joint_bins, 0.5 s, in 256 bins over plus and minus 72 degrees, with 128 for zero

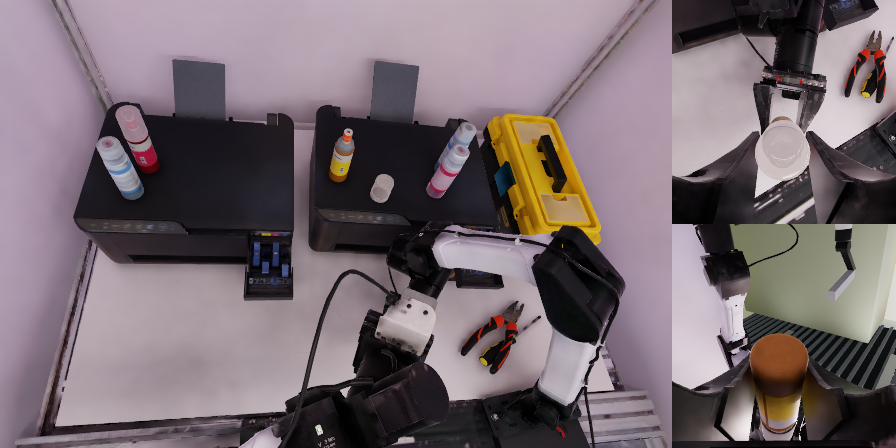R joints 34 119 71 -75 -69 62, 139 -7 141, -69 65 -31, -71 -70 11, 35. L joints -78 62 53 -25 -33 -30, 140 10 242, 68 -58 -45, -57 -80 17, 37. Camera 36 211 821, 46 -22 -86, -20 -97 15

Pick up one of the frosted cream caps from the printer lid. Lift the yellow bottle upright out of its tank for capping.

128 127 127 130 128 129 0 161 126 129 121 208 190 0
